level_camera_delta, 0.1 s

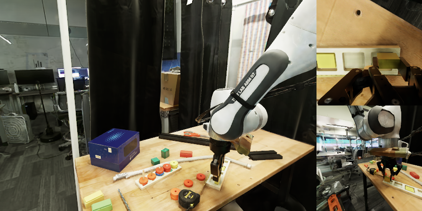R 223 437 575, 0 100 1, -54 1 -84, 32. Camera 482, -1 25 97, 100 2 0

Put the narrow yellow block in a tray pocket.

R496498510500501501468
